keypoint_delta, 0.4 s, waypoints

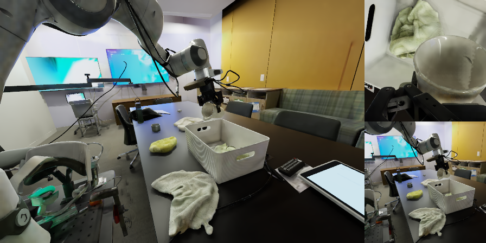R 152 169 681, 22 97 -7, -63 20 75, 77. Camera 445, -2 30 95, 100 5 0

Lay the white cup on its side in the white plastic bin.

R536556515463518567545476528
